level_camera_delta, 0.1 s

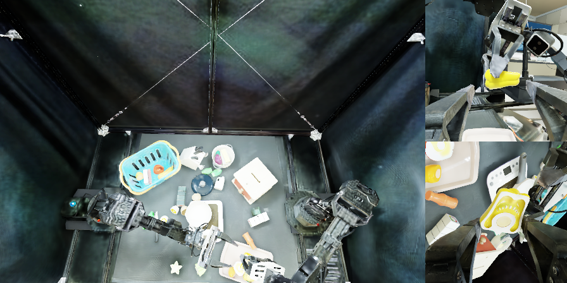R 153 932 -20, -50 80 33, -82 -56 12, 47. L 97 937 -11, 88 -37 -31, -38 -14 -92, 65. Camera 1137, 2 90 43, 100 -3 0

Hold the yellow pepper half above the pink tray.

R497482498498499509493 L507494492496501497500
